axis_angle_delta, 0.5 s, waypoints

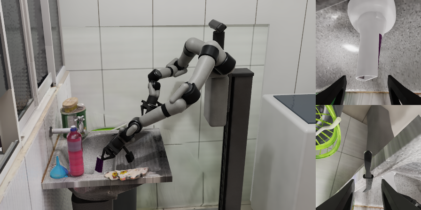R 369 -45 49, 38 22 -90, -52 85 -1, 35. L 580 246 -21, 63 -23 -74, 34 94 0, 55. Camera 467 1803 804, -9 -94 -34, -100 9 0

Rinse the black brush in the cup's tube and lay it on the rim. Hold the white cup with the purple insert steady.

right position: -0.7 -0.5 -1.6; rotation: 0.66 -0.74 -0.10 2.9; gripper: 2.7
left position: 0.8 -0.3 -0.9; rotation: 0.60 -0.80 -0.06 0.5; gripper: 5.6
